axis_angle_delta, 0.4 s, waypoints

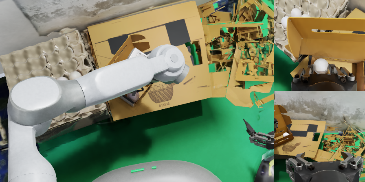R 298 -336 381, 78 21 -60, 25 -97 -1, 97. L 476 34 228, 11 38 -92, 82 -55 -13, 39. Camera 153 32 1382, 25 -3 -97, -12 -99 0

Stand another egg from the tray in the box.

left position: 0.3 0.3 -1.7; rotation: 0.26 -0.90 -0.36 0.2; gripper: 3.2
